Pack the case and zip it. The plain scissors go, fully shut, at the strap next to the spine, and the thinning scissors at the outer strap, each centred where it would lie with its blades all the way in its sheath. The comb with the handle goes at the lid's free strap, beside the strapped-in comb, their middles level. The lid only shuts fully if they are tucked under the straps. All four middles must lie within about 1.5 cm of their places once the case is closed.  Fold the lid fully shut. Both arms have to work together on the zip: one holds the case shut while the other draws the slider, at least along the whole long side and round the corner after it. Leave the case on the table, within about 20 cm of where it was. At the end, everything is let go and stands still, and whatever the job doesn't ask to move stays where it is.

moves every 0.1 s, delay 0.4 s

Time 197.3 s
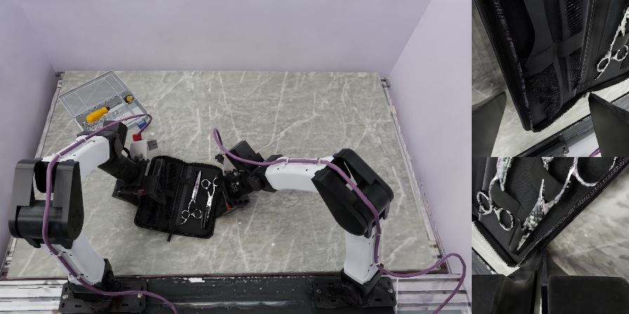C559 R497739351439579499573557536000 L455729356549587502586452483089

R502502499 L509494499500499496500
R502502499 L508494498500500496500
R502502499 L508494498500500496500
R502502499 L507495498500500497500
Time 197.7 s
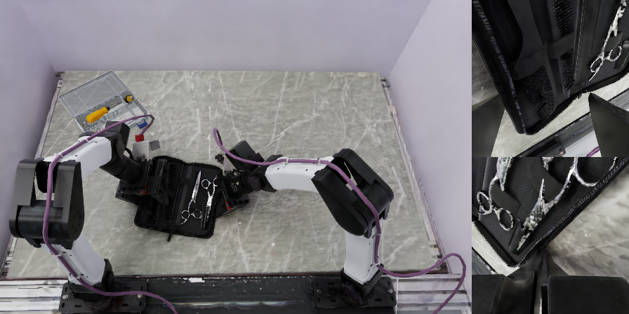C559 R497739351439579499573557536000 L456729356551586502585450483089

R502502499 L507495498
R502502499 L506495498
R502502499 L506495498
R502502499 L506496498
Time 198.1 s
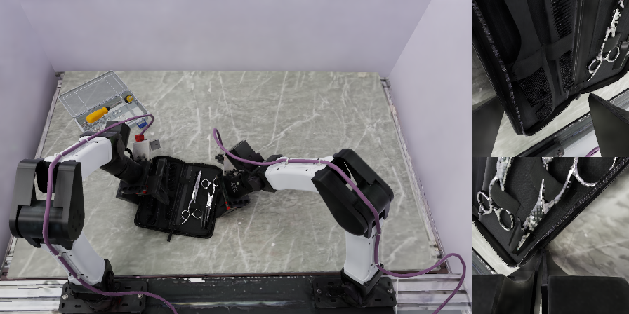C559 R497739351439579499573557536000 L457729356552586502585449483089

R502502499 L506497498
R502502499 L505498498
R502502499 L503499499
R502502499
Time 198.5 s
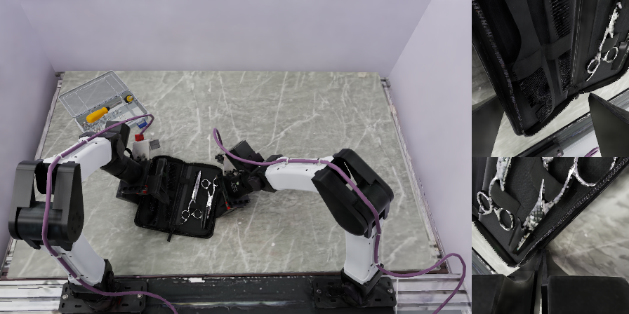C559 R497739351439579499573557536000 L457728356552585503585449483089

R502502499 L498500500
R502502499 L496501500
R502502499 L496502500
R502502499 L496502501
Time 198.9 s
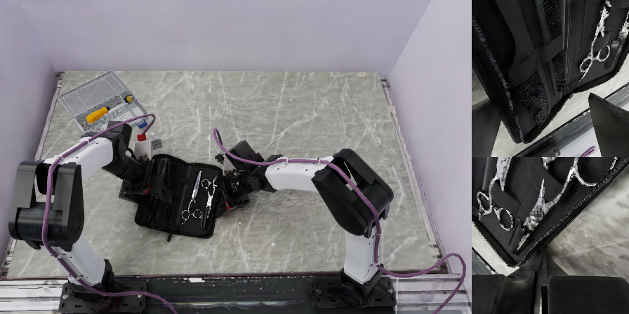C559 R497739351439579499573557536000 L459727356555584503583447483089

R502502499 L496502501
R502502499 L496502501
R502502499 L496502501
R502502499 L496501501
R502502499 L496502501
R502502499 L496501501
R502502499 L503495500
R502502499 L510488499
R502502499 L514480499500500500500
R502502499 L516472499501500497500
R502502499 L519464499502500493500
R502502499 L520460499503500490500
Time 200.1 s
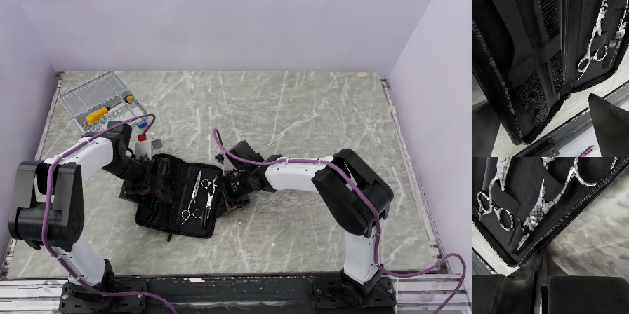C559 R497739351439579499573557536000 L460727355555583502582446483089

R502502499 L526457498504501488500
R502502499 L531457497505501487500
R502502499 L538462496505502487500
R502502499 L542467496505501488500
